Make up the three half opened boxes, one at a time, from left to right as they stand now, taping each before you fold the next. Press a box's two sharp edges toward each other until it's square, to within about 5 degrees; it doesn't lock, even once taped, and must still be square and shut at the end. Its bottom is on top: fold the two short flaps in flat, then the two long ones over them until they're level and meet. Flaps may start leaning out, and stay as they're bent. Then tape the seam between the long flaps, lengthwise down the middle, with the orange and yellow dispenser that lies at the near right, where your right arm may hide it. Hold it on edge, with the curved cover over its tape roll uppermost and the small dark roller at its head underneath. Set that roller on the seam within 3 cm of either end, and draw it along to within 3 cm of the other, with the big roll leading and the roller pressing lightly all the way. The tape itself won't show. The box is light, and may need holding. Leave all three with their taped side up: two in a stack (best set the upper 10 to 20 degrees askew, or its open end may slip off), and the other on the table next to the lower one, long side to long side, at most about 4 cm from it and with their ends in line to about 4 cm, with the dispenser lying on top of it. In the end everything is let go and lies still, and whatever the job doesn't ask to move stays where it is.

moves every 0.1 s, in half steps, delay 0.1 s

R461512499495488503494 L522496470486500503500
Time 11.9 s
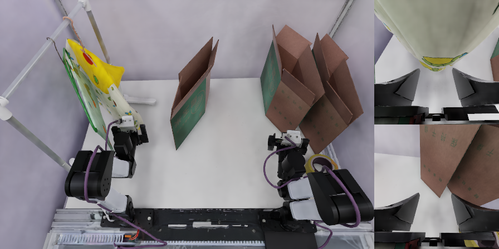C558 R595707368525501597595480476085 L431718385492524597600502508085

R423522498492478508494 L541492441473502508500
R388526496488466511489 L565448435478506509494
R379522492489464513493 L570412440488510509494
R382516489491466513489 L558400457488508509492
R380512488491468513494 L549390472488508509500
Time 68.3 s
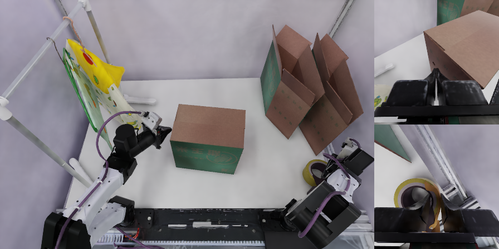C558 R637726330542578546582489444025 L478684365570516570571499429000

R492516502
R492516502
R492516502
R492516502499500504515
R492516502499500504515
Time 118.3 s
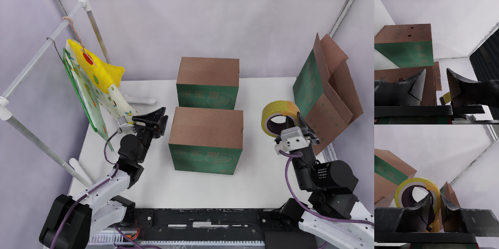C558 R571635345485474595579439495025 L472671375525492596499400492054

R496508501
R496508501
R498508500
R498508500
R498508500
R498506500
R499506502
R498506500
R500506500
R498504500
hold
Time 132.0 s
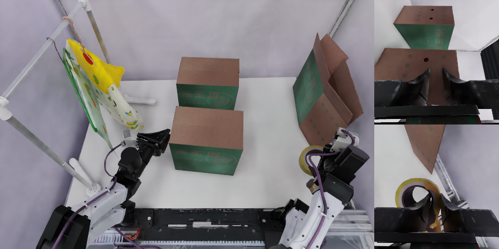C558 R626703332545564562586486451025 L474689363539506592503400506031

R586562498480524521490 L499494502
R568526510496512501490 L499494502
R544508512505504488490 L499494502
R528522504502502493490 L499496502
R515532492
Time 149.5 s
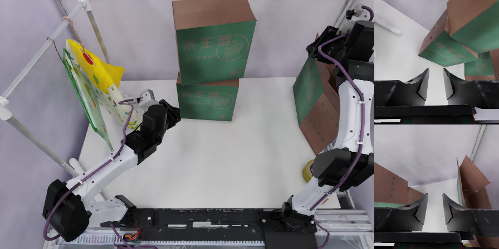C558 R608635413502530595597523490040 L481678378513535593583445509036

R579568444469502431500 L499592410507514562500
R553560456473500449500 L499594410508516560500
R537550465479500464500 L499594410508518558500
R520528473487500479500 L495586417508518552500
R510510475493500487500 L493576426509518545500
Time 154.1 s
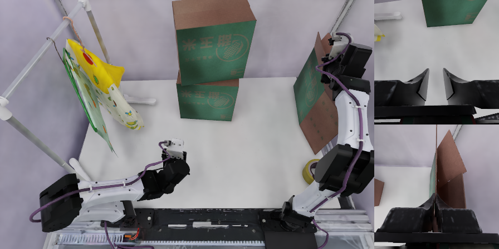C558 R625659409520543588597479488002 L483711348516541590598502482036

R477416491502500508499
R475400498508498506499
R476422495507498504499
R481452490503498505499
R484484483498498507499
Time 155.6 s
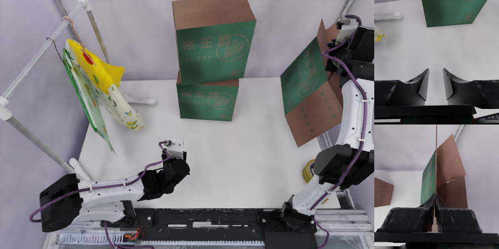C558 R622645410519543588598483487002 L483711348516541590598502482036

R500492498
R500492498
R500492498
R500492498
R500492498
R500492498
R500492498
R500494498
R500494498
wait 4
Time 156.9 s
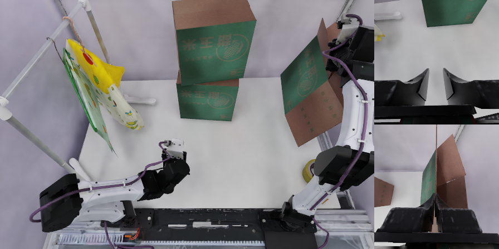C558 R622644409519542589598483487002 L483711348516541590598502482036

R469490466496482501499
R436478431492464502499
R420464396492454502499
R416458374492450502499
R425474366492450502499
R434500368486452503499
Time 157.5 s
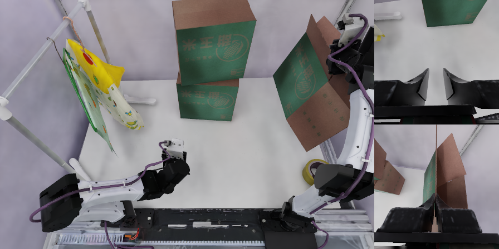C558 R611632395501538592598482506002 L483711348516541590598502482036

R436522378482450504499
R431532385481448507499
R429538402483446506499
R424540413483444506499
R418542433485442506499
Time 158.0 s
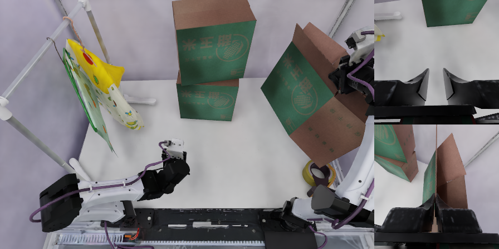C558 R600625371478537590593479531002 L483711348516541590598502482036

R416544448485442508499
R414544465487444507499
R412540474489444507499
R404538484491442506499
R399542489489440507499
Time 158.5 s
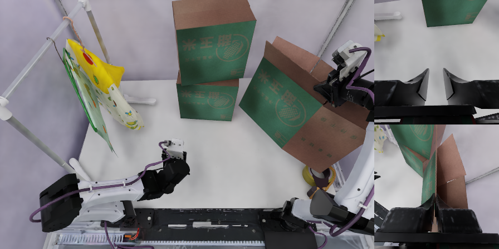C558 R586627363453538579579477558002 L483711348516541590598502482036

R397546498489442507499
R395552507485442508499
R395560517483442506499
R395566525481444507499
R392572530481444505499
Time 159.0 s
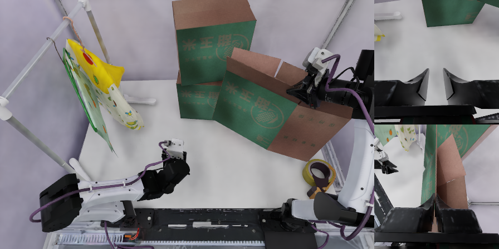C558 R564629362427538556550474583002 L483711348516541590598502482036

R388572529482444504499
R380570533484444504499
R377572537484444504499
R374574534484446504499
R372574531486446503499
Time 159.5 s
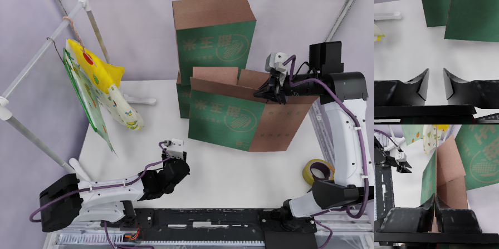C558 R544638366414541530522478595002 L483711348516541590598502482036

R374566514489448505499
R377562501491446504499
R404552476491452504499
R432544455491458504499
R462540437488468503499
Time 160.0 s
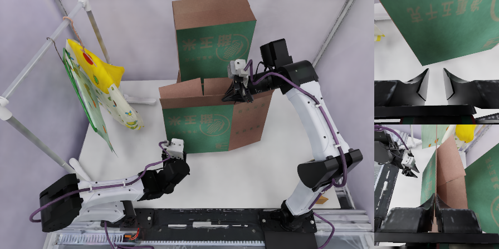C558 R521647368409542503493477597002 L483711348516541590598502482036

R477540429484474502499
R491548428480482501499
R501544426480486501499
R503534444480490501499
R499522461484492502499
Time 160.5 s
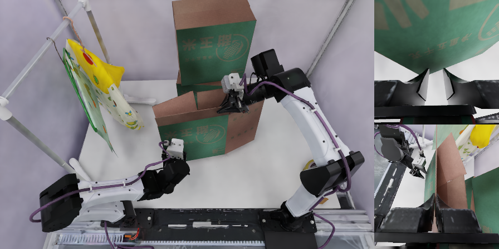C558 R519652359410542493483478596002 L483711347516541590598502482036

R494518477484492504499
R493524481482492502499
R493524481482492502499
R495524479482492502499
R495522481482494502499
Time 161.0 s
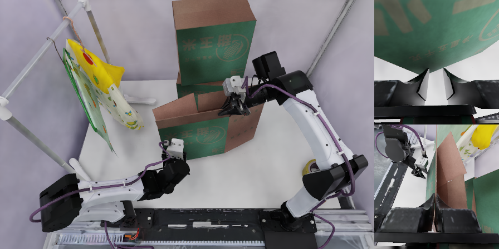C558 R519652357409542492482478596002 L483711347516542590598502482036

R496518484484496500499
R497512488489498498499
R499508494491498498499
R500506498
R500506502
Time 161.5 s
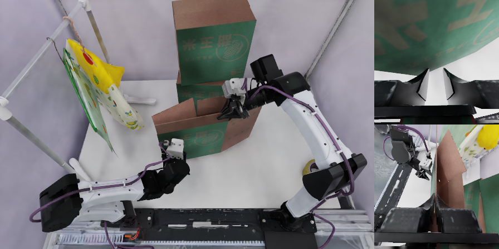C558 R518654354409540488479483596002 L483711347516542590598502482036

R501502506
R501498506
R501494506
R501492504
R501494506
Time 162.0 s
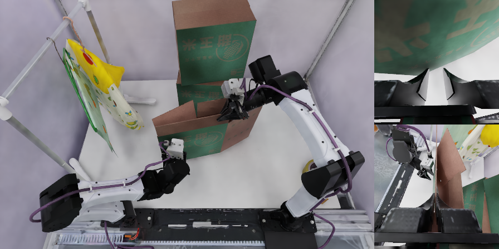C558 R518655354410541486479487597002 L483711347516542590598502482036

R501496504
R501498504
R501500504
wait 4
R509508510504502501499
R518514516
R518524514
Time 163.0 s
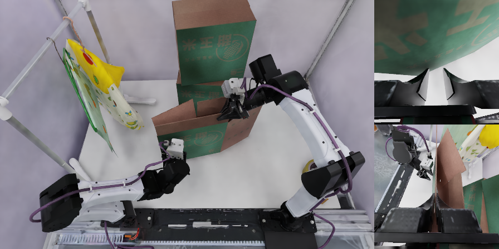C558 R518654355410540486479485596002 L483711347516542590598502482036

R519532510500502500499
R511532502
R505520497
R503508495498498500519
R503506495498500500519
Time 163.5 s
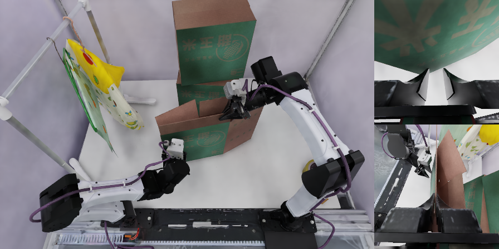C558 R520658357410541487479484596002 L483711347516542590598502482036

R505506495498500500517
R505506495
R505506495
R503502497
hold
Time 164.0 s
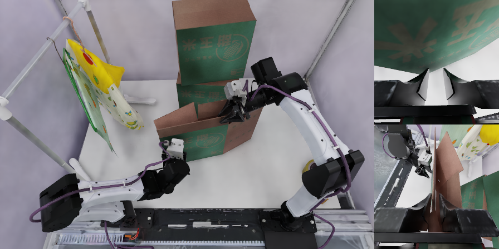C558 R520658356410540487479484596020 L483711347516542590598502482036

R504500489496498501520 L498502500
R505502476490496500520 L496502501500498500500
R513478476489494505515 L495502495
R520452479488494509500 L492502492
R520422507495500515500 L482506486499496504500
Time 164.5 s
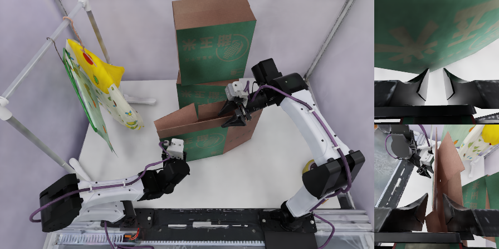C558 R521658355409540485478486597039 L483711347516542590598502482036

R515408536503502520500 L471512480498492507500
R551424523499522521500 L438534455494494508500
R589438503496538519500 L410556431490498509500
R626462484492556518500 L397564430484500502500
R638456475499564521500 L403562445480500494500
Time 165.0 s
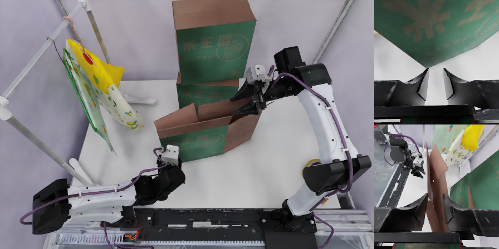C558 R533645359405530499494482598039 L477714340518543588598501480036

R633486487498566519500 L410546493479482480500
R627522509492566518500 L415540524475470471500
R618564540486562518500 L427518563480460458500
R610586558483558516500 L451504578486462448500
R597596571485550514500 L485512576486476448500
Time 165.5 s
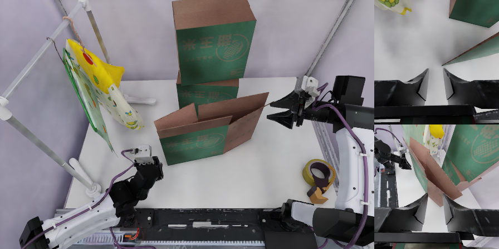C558 R560647356412521542540486591039 L458717344506546588598481503036

R589594580490544511500 L516518574487488447500
R579594588494540508500 L537536553486502458500
R575598597495538505500 L548538538492508465500
R566600606497536503500 L542532519498510474500
R564604614497534505500 L528530506500508482500
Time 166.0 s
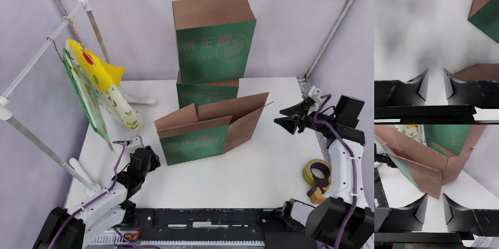C558 R574669367422519560561499579039 L455727353504559581592466520036

R557608618497534505500 L517514504503504487500
R551606619499534504500 L514502505504502489500
R537604619501534506500 L513492509505500488500
R526602617503534505500 L510492508504502491500
R505606608506532509500 L509496504502502491500
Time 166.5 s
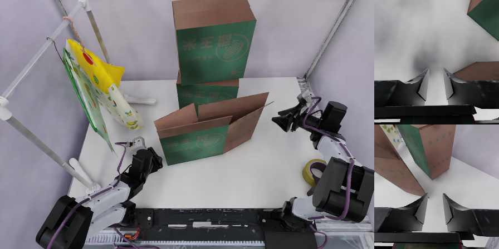C558 R582694383431520570572509569039 L457731353508559581591463518036

R495606600507534511500 L507498502501502494500
R472620572501530512500 L504500501
R456628549495526512500
R463594535498520509500
R479558532503518503500
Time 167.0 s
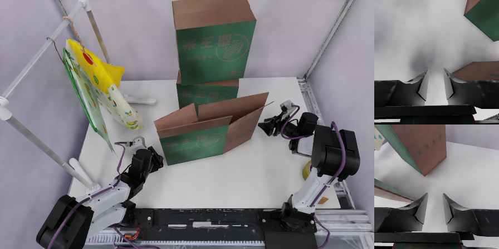C558 R575722393436522574577522560039 L458730354510558581590460517036

R500528533508516500500
R506524527508514498500
R505526519502512500500
R504520516500510500500
R502508516502508500500
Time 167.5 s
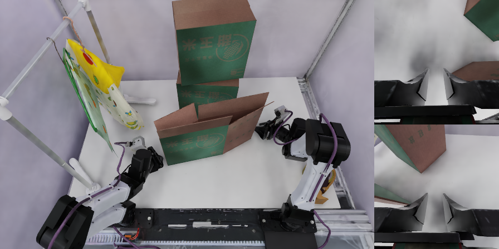C558 R573730394439521576579523557039 L458730354511558581590460517036

R502504516502508500500
R501506514502508500500
R501508514500508500500
R501508512500506500500
R502504510
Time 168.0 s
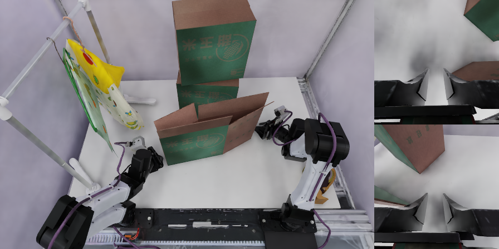C558 R573731395440521577580523555039 L458730354511558581590460517036

R502498510
R502494508
R501494506
R499496504
R501496504
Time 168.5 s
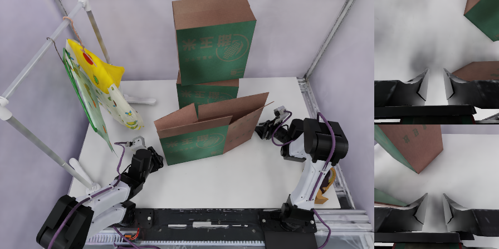C558 R574731395442521579581523554039 L458730354511558581590460517036

R499498504
R499498502
hold
R500502498
hold
